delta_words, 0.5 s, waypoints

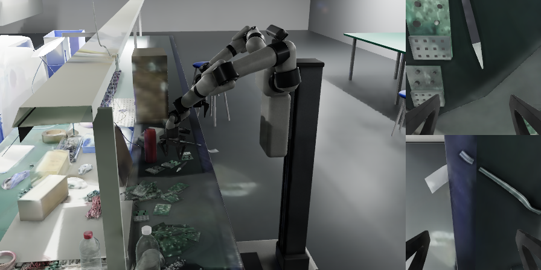R -38 686 2174, 1 100 -2, -99 1 -11, 89. L -131 748 1786, 1 100 -1, 83 -2 -56, 73. Camera 828, 0 34 94, 100 0 0

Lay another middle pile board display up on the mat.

R right 0 tipaway 0 L right 47 down 6 near 146 tipaway 1 ccw 3 tipleft 1 open 1
